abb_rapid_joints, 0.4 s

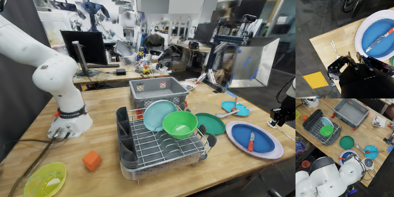R joints -38 28 7 -136 -6 163 -7, 423 -240 78, -2 2 -100, 33 94 1, 31. Camera 170 565 528, 81 -24 -54, -27 -96 2
MoveAbsJ [-37.6,27.5,6.9,-136.4,-6.0,162.7,-6.8], vmax, fine, tool0;
g_MoveTo 30.5;

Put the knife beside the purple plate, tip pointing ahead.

MoveAbsJ [-32.1,19.5,8.1,-143.5,0.2,159.8,8.2], vmax, fine, tool0;
g_MoveTo 30.9;
